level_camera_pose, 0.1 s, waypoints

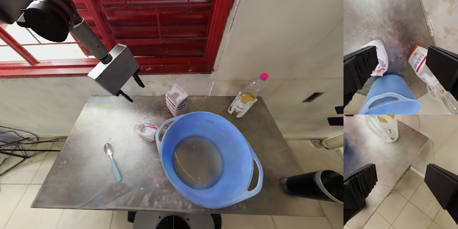R 587 362 220, -37 82 43, 80 5 60, 72. L -164 358 348, 21 97 13, 55 -23 80, 72. Base. Head 3 57. Camera 579, -2 84 54, 100 2 0
R647590305463582543580505560072 L459590337521597513555477580072 B500500500 E500500

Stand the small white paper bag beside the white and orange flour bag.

R647590305463582543580505559072 B485513493 E499499
